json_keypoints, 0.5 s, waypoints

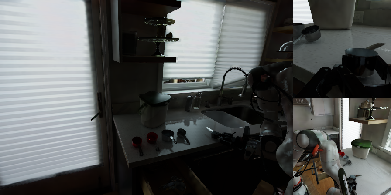R 433 -291 23, 96 27 -3, 27 -96 0, 50. Camera 52 613 543, 76 -59 -29, -61 -80 3
{"arm": {"points": [317.4, -323.0, 27.0, 423.4, -256.9, 23.0, 442.3, -324.2, 22.8]}}

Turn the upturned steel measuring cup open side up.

{"arm": {"points": [317.4, -323.4, 26.7, 420.9, -248.5, 22.5, 444.8, -333.4, 22.3]}}
